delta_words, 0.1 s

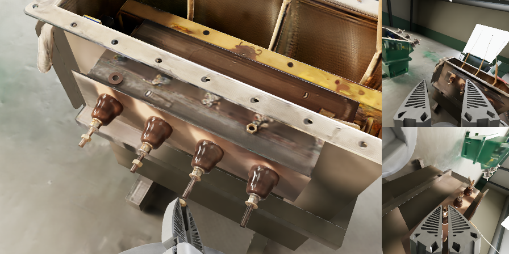R -20 666 196, -12 49 86, -63 -71 32, 15. L -289 457 135, 9 37 92, 95 -32 4, 119. Camera 1433, 0 88 47, 100 0 0

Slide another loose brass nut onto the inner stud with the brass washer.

R right 4 down 1 away 4 tipaway 0 close 4
